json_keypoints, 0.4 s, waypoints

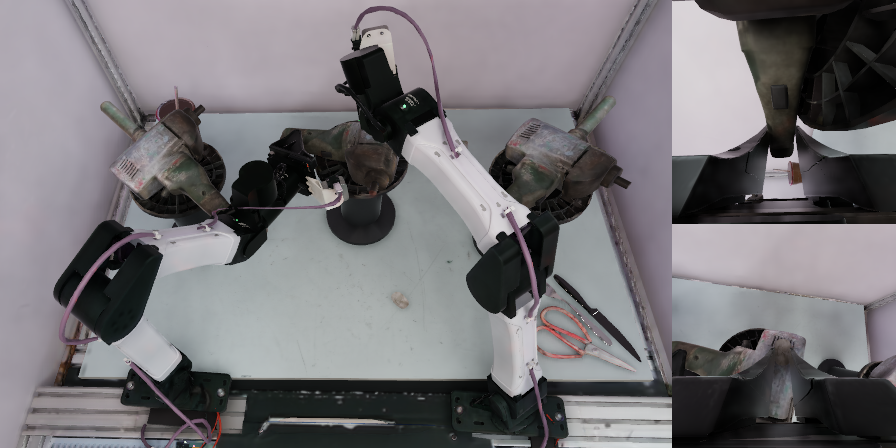R 461 -54 307, 86 1 -52, 11 -98 16, 24. L 431 99 238, 88 -46 -6, -13 -12 -98, 39. Camera -192 -49 967, 52 8 -85, 8 -100 -4
{"right": {"points": [358.5, -55.2, 369.5, 458.8, -32.1, 303.9, 463.8, -75.4, 311.1]}, "left": {"points": [324.8, 154.1, 245.3, 427.2, 95.1, 208.9, 434.8, 102.2, 267.2]}}

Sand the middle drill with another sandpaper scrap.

{"right": {"points": [332.8, -53.9, 359.2, 433.7, -41.5, 294.6, 436.4, -61.0, 298.3]}, "left": {"points": [324.8, 154.1, 245.1, 429.8, 97.5, 228.1, 432.3, 99.9, 247.8]}}
